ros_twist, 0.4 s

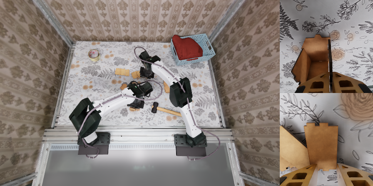R 445 -14 15, 10 17 -98, -11 -98 -18, 21. L 211 43 66, -2 0 -100, -20 -98 0, 2. Camera 23 21 850, 33 0 -94, 2 -100 1

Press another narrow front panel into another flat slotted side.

right_twist: {linear: {x: -0.001, y: 0.001, z: 0.000}, angular: {x: 0.00, y: 0.00, z: 0.01}}
right_gripper: {position: 0.020}
left_twist: {linear: {x: 0.000, y: 0.001, z: -0.010}, angular: {x: 0.01, y: 0.00, z: 0.00}}
left_gripper: {position: 0.000}
